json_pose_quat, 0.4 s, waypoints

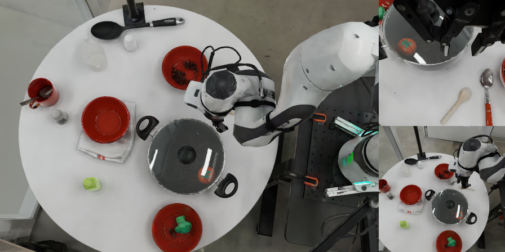R 468 -50 185, -1 -1 -100, 58 -81 1, 43. Camera 500 254 1437, 3 -21 -98, -98 -18 1
{"arm": {"position": [0.468, -0.050, 0.185], "rotation": [0.006, 0.952, 0.305, -0.006], "gripper": 0.043}}

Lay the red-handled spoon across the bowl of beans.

{"arm": {"position": [0.456, -0.189, 0.100], "rotation": [-0.004, 0.960, 0.281, -0.002]}}
